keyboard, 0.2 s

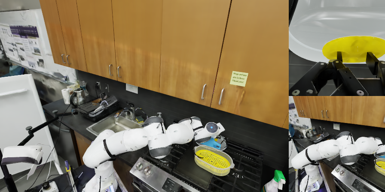R 542 852 1053, 34 70 62, -88 0 48, 47. Camera 1145, 0 42 91, 100 0 0

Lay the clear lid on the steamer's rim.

> w1 x41
